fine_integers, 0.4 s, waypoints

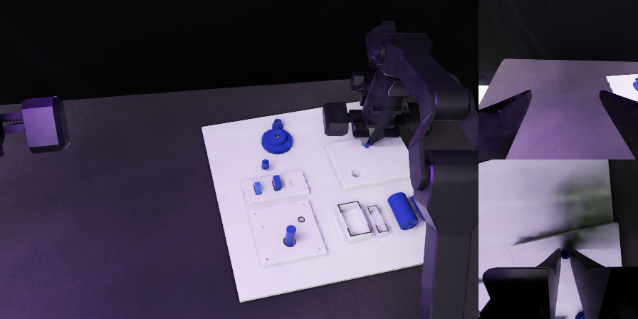R 475 -306 38, 15 -1 -99, -11 -99 0, 9. L 348 254 286, 78 2 -62, 3 -100 0, 86. Camera -106 -10 735, 63 -5 -78, -10 -100 -1
47528,-30574,3826,31235,-1687,2311,927,34783,25435,28637,-28186,-386,-13592,8600

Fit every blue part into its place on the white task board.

47199,-30269,6302,31206,-1665,2310,0,34782,25431,28658,-28191,-406,-13605,8600
